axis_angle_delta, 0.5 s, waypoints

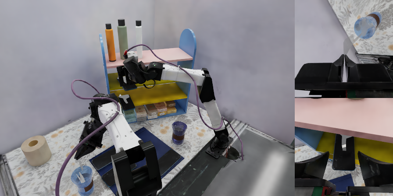R 484 -67 323, 91 -30 -27, -31 -95 2, 82. L 269 342 243, 39 51 -76, -51 -57 -64, 1. Camera -201 457 750, 60 -59 -54, -70 -71 0

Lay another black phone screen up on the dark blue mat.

right position: 1.2 -0.6 -4.0; rotation: -0.25 0.36 -0.90 1.7; gripper: 8.2
left position: -0.1 -0.1 0.0; rotation: -0.91 0.02 -0.41 0.4; gripper: 0.0
